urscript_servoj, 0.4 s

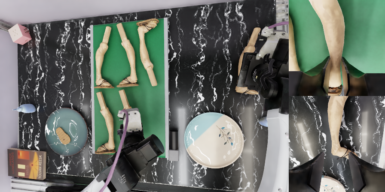R joints -13 136 124 -58 -2 -6, 504 -414 84, 36 -3 -93, -11 -99 -1, 47. L joints -55 133 116 -70 -26 -57, 303 -27 70, 40 22 -89, 10 -98 -19, 20. Camera 453 -198 705, -1 20 -98, -1 -98 -20
servoj([-0.2220, 2.3698, 2.1675, -1.0063, -0.0378, -0.1003]) # right
rq_move(118) # right
servoj([-0.9529, 2.3148, 2.0286, -1.2262, -0.4587, -0.9905]) # left
rq_move(195) # left

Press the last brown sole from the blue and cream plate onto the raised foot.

rq_move(120) # right
servoj([-0.9530, 2.3246, 2.0031, -1.2183, -0.4615, -0.9776]) # left
rq_move(255) # left
